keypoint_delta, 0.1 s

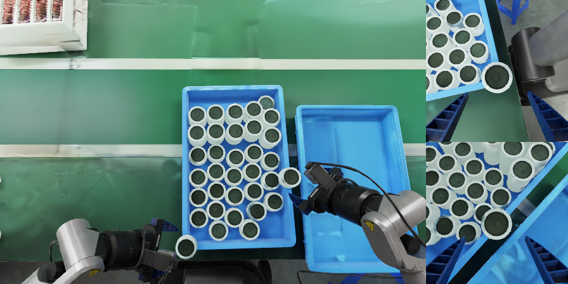R 285 816 66, -33 89 33, 71 0 71, 96. L -110 820 -115, 56 82 -9, -17 0 -98, 93. Camera 978, 1 97 23, 100 -2 0

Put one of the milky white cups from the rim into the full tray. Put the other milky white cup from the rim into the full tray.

R490527511503499504496500498 L520524496502500504500500495
